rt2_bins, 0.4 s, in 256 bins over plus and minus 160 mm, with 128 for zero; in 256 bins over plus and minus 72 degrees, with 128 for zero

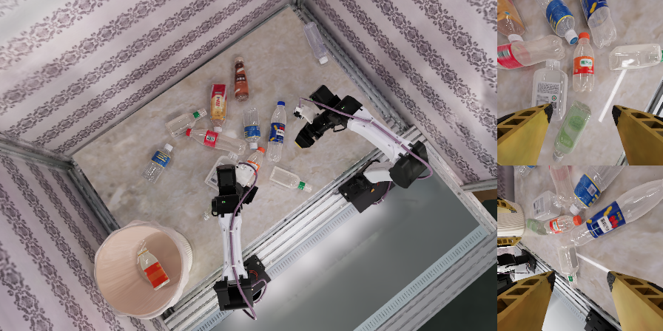R 267 -182 161, 11 57 -82, 26 -81 -52, 67. L 273 88 140, 18 -39 -90, -90 -43 0, 78. Camera 148 148 1368, 12 -9 -99, -61 -80 0

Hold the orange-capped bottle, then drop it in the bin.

0 128 128 128 128 128 128 67 128 128 128 128 128 128 40
